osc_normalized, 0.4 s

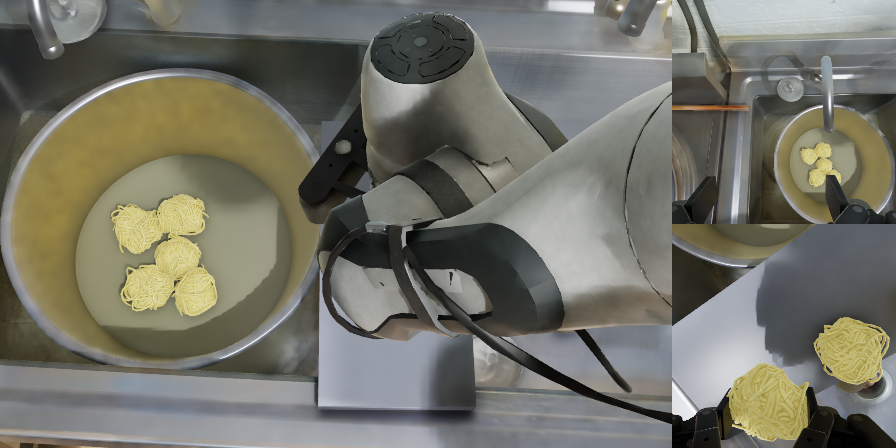R 272 -93 77, -9 -9 -99, 86 -52 -3, 59. L 350 355 385, 46 0 -89, -3 -100 -2, 90. Camera -39 -14 950, 38 1 -92, 3 -100 0

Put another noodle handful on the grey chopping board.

[-0.034, -0.094, -0.155, -0.005, 0.000, -0.047, 0.56, 0.000, 0.000, 0.000, 0.000, 0.000, 0.000, -1.00]
